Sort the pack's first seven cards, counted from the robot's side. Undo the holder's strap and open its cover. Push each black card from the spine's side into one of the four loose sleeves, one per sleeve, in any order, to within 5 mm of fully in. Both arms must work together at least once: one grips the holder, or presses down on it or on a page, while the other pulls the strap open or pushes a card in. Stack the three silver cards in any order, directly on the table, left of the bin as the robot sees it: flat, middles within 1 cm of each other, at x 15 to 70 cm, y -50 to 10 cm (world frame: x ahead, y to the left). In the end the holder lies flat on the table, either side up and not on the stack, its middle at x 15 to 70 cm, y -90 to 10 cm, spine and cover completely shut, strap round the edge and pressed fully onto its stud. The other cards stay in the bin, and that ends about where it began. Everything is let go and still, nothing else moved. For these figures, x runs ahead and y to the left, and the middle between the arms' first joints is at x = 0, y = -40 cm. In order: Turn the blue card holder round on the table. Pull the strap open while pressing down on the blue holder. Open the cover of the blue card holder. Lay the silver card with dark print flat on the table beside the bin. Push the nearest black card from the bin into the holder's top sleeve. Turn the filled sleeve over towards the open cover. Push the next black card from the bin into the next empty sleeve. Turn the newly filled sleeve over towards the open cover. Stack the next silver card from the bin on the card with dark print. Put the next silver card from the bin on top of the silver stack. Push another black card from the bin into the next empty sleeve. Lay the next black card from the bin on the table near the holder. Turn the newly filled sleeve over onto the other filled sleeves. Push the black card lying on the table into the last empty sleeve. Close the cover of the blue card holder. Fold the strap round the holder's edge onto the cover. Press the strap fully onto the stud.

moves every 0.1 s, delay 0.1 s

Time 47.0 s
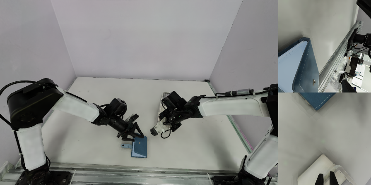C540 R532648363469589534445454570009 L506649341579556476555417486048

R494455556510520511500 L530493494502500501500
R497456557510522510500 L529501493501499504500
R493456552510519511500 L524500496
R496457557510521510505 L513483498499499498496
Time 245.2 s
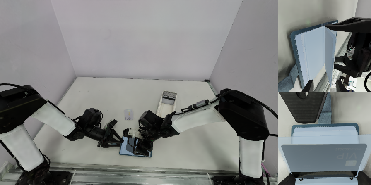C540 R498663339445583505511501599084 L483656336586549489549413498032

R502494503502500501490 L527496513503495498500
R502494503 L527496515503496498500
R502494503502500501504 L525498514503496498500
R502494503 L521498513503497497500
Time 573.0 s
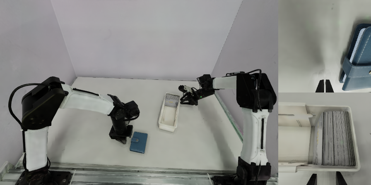C540 R571655413432571521528498596024 L482661342517598488597481488003

R485518503496500500500 L525470516502504452505
R485519503495500500500 L525471517503505452505
R485518503496500501500 L524471518505505452505
R484518502496500501500 L524469519506505451500
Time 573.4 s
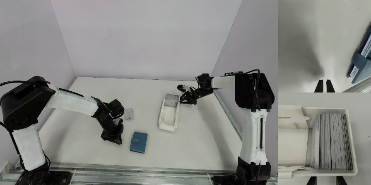C540 R569655414433571522529497596024 L478664342542589482590457495006

R485518500496499501500 L522469520507505451500
R485518500496499501500 L519471520508505452500
R486517500496499501500 L514478521509505454500
R487518499496499501500 L510485521510504455500
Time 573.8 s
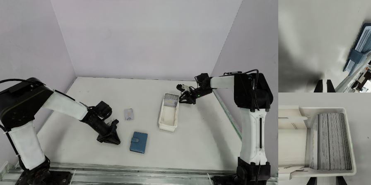C540 R569655415433571522529497596024 L476664343568570480572431501007

R491516496496499502500 L512485519511505464500
R494515494496499502500 L513484517514504475500
R504506489496499501500 L512485517516503485500
R515495485497499502500 L511485516515502490500
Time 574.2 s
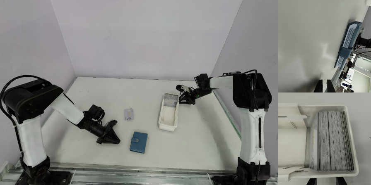C540 R568657414433572521529498596024 L477664344583552478554416502007

R524485481497499502500 L510486514514502491500
R529474478497499502500 L509486513513502492500
R529467478498499502500 L509486512512502492500
R519471479498498503500 L508486510510502492500
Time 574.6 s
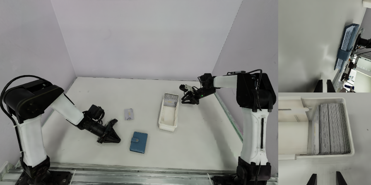C540 R577651412435573522530499595024 L477663346583552481552415498007

R512476480498497503500 L508487509508502493500
R508481481497497503500 L506488506506502494500
R508482484497498503500 L505490504504502495500
R509480487499499503500 L504491502502501496500
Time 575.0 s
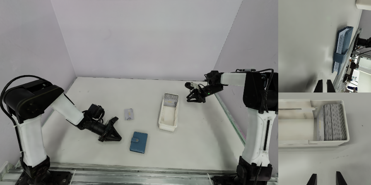C540 R580647408435573519529501596024 L479662348585550483550414492007

R508478491500499504500 L503492501501501497500
R506479493501499504500 L502494500
R504481494501499504500 L501495499
R504482494501499503500 L501496500
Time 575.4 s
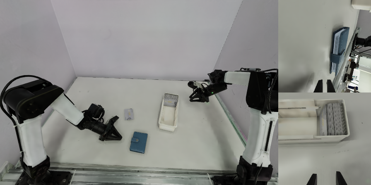C540 R583644407434573519529501596024 L479661348586549483548413491007

R504481494501499503500 L500497500
R504481495501499503500
R503484496501499503500
R501486497501499503500
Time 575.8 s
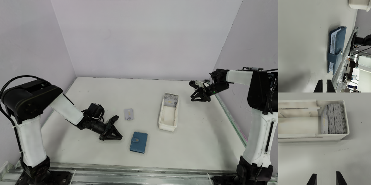C540 R584642406434573518528501596024 L479660348586548483547412490007

R499489497501499504500
R499489498501499504500
R499490498501500504500
R500490498501500503500
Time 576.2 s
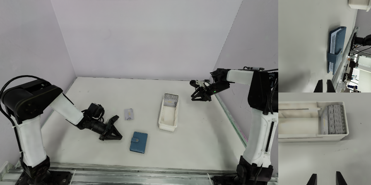C540 R584641406433572518528502596024 L479660348586548482547412491007

R500492499
R499496499
hold
R500503500
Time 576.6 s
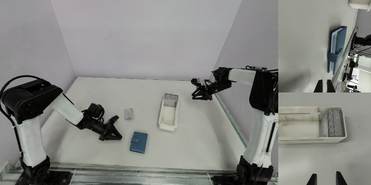C540 R584638405432571519528501596024 L479660347586548482547412491007

R500503500
R500503500
R500503500
R500503500
R500503500
R500503500
R500503499
R500503499
R500503499
R500503499
R500503499
R500503499
R500503499
R500503499
R500503499
R500501499499500500513 L498486503500501500535
R500500499499500500513 L496471505500502500535
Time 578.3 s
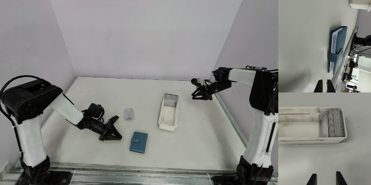C540 R584638405432571519528501596028 L479660347586548482548412492018

R500498499499500500509 L494460507501503499523
R500497500500500500512 L491459504501504499530
R500497501500500499511 L488470496498505500529
R500496502500500499507 L486482490495504502519
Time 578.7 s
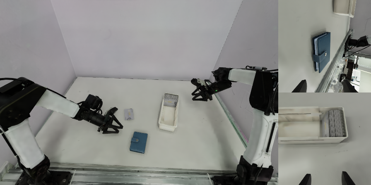C540 R584638405432571518528502596047 L477646353586548485547412488069

R500495502 L488488488495504502500
R501495503 L490489490496504501500
R501495503 L493488492498504499500
R501495503 L495489494498503499500
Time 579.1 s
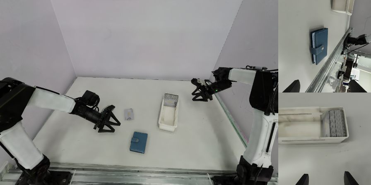C540 R584638404432571518528503596047 L474643352585549483549413491069

R501496504 L496490494499503498500
R501493504502500499512 L498492495499503498500
R501492504502500499512 L499494496500503498500
R500491504502500499519 L500496497500503498500
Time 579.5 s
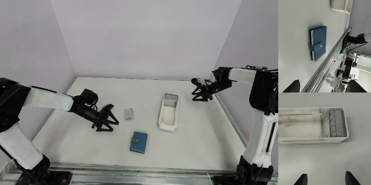C540 R584637405432571518528502596058 L473641351585550482549413491069

R500491502501500499512 L501497496500503498500
R500492502501500499508 L502496497500503498500
R501494502 L502496497500502498500
R501495501 L502497498500502498500
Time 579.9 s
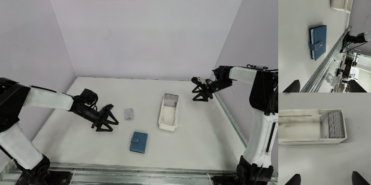C540 R584636405432571518528502596069 L473641351585549481548413491069

R501496501 L501499498
R501496502 L501499498
R500496502
R501496502
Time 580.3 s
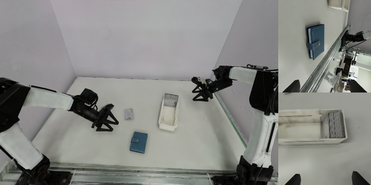C540 R584636405432571518528502596069 L473640351585548480547412490069

R501497501
R501498501
hold
R500498500
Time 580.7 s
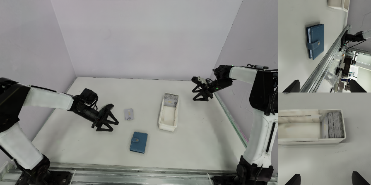C540 R584635405432571518528502596069 L473640351586548480547412490069

R500498500
R500498500
R500498500
R500498500
R500498500
R500498500
R500498500
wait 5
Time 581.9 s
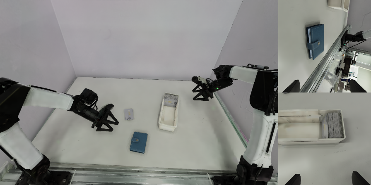C540 R584635405432571519528501596069 L473640351586548480547412490069

hold
hold
hold
hold
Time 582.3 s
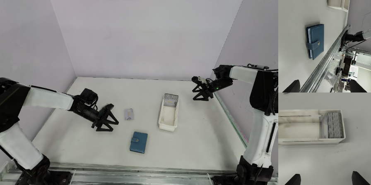C540 R584635405432571519528501596069 L473640351586548480547412490069

hold
hold
hold
hold
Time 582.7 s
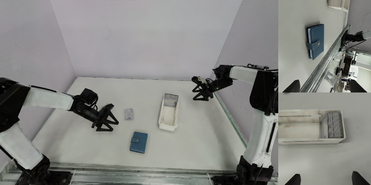C540 R584635405432571519528501596069 L473640351586548480547412490069

hold
hold
hold
hold
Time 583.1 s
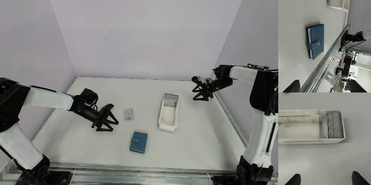C540 R584635405432571519528501596069 L473640351586548480547412490069

done
